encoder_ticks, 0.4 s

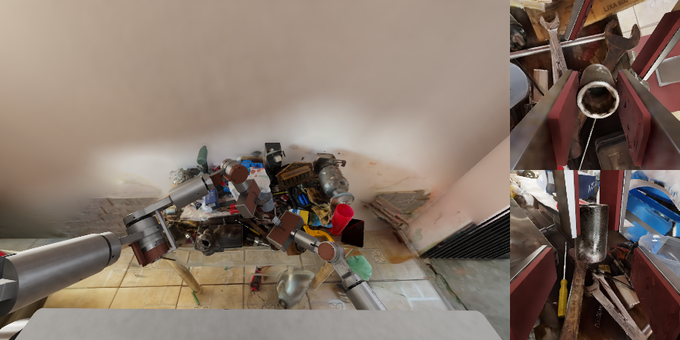R joints 105 -83 -114 -78 58 32 -63, 503 -46 157, 65 66 -37, 75 -62 20, 45. L joints -132 -102 148 -60 -48 78 51, 524 -15 172, -10 -40 -91, -97 25 0, 22. Torso joints 364. Base. Camera 61 0 881, 73 1 -68, 1 -100 -1
3245,1100,752,1161,2708,2408,1328,45,541,893,3728,1361,1500,2932,2624,22,364,0,0,2048

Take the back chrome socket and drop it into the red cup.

3268,1084,740,1203,2715,2391,1315,46,541,893,3728,1361,1500,2932,2624,7,364,0,0,2048
